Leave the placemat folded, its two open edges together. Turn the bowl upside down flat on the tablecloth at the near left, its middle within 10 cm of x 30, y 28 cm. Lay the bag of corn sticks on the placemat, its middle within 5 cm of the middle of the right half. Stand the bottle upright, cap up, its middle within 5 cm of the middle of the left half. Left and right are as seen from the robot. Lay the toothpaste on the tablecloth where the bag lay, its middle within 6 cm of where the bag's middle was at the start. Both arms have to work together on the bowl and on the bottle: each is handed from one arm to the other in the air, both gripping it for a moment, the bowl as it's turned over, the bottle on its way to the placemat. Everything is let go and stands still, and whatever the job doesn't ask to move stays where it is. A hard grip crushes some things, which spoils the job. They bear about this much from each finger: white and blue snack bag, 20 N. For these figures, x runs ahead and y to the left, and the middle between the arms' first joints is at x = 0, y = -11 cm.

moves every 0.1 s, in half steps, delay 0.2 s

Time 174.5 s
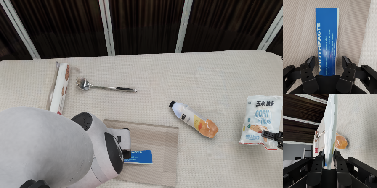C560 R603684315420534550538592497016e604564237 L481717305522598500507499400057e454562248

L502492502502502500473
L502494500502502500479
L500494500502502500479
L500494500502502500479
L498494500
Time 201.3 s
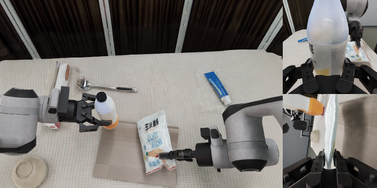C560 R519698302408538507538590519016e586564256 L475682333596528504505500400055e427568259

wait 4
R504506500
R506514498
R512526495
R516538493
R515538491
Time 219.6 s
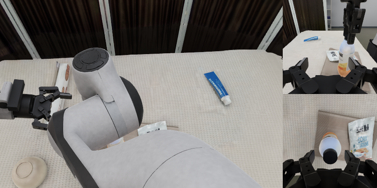C560 R477670315501600501600499506065e536558224 L445670332596528505505500400085e420566253

hold
hold
R500480498
R498460498
R498424498
R496394494
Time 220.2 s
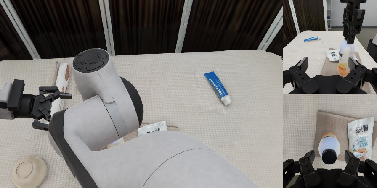C560 R478670316501600501600499506065e536558223 L445670332596528505505500400085e420566253

R493402490
R491424489
R496460492
R500484492496504498500
R505494490496504496500
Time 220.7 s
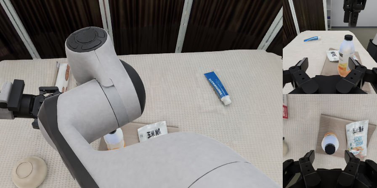C560 R477655316499600502600501507065e540556219 L445670332596528505505500400085e420566253

R505496490496504496500
R504496492496504496500
R504494492496504496500
R500494494
R498494496
R496494498
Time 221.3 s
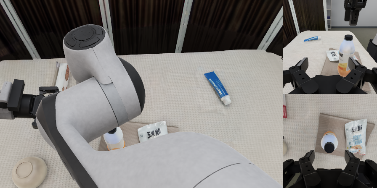C560 R478655316501600501600499506065e540556219 L445670332596528505505500400085e420566253

R496498500
hold
hold
R496502498
R496502498
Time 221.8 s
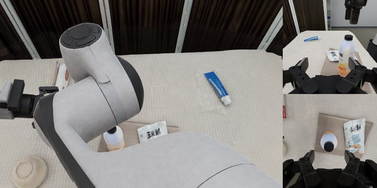C560 R478654315502600501600498505065e541556219 L445670332596527505505500400085e420566253

hold
hold
hold
hold
hold
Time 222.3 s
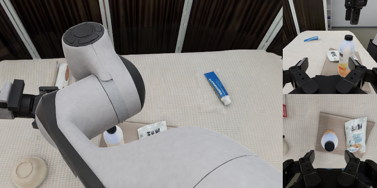C560 R477654315501600500600499505065e542556220 L445670332596527505505500400085e420566253

hold
hold
hold
hold
hold
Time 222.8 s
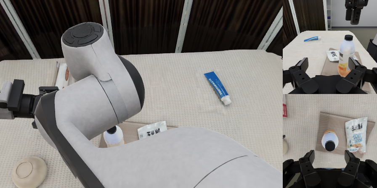C560 R477654315501600500600500505065e542556220 L445670332596527505505500400085e420566253

hold
hold
hold
hold
hold
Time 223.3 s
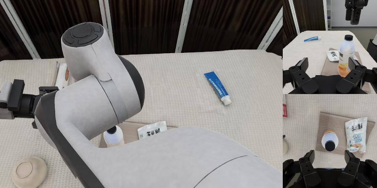C560 R477654315501600500600500505065e542556220 L445670332596527505505500400085e420566253

hold
hold
hold
hold
hold
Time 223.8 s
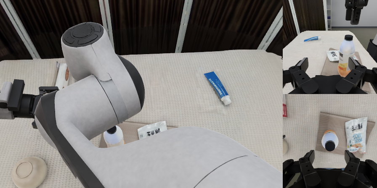C560 R477654315501600500600500505065e542556220 L445670332596527505505500400085e420566253

done
